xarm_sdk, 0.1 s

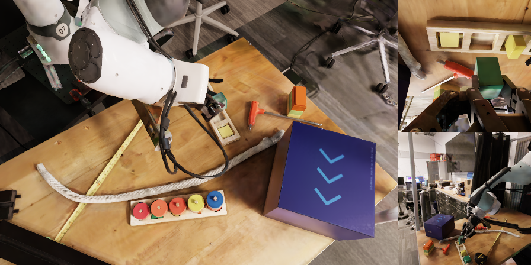R 568 94 89, 21 58 -78, -93 36 1, 27. Camera 765 -190 602, -30 34 -89, 75 66 0
arm.set_servo_cartesian([567.8, 94.0, 88.8, 179.2, 38.4, -111.5])
arm.set_gripper_position(280)

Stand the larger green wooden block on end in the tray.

arm.set_servo_cartesian([567.1, 97.9, 76.9, 179.8, 44.8, -114.0])
arm.set_gripper_position(4)
